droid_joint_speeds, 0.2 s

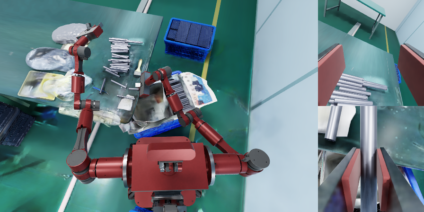R joints 165 -127 -82 -38 1 92 -57, 528 170 80, 17 45 -88, 99 -7 15, 15. L joints -151 -79 106 -64 -32 47 -19, 894 426 309, 92 -30 -25, -16 -88 44, 50. Camera 1 35 1124, 35 0 -94, -3 -100 -1

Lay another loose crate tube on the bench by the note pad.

[-0.02, -0.50, 0.03, 0.45, -0.56, -0.55, 0.88, 1.00, 0.00, 0.00, 0.00, 0.00, 0.00, 0.00, 0.00, 0.45]
